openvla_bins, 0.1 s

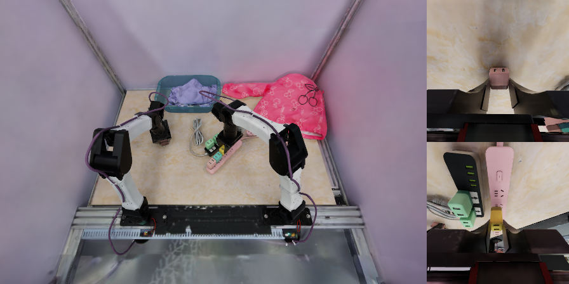R 50 31 866, 3 49 87, 72 59 -36, 27. L -261 -8 973, -7 20 98, 96 -27 12, 41. Camera 856, -3 -49 -87

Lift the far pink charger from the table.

128 129 130 127 129 128 34 128 128 129 128 128 128 77
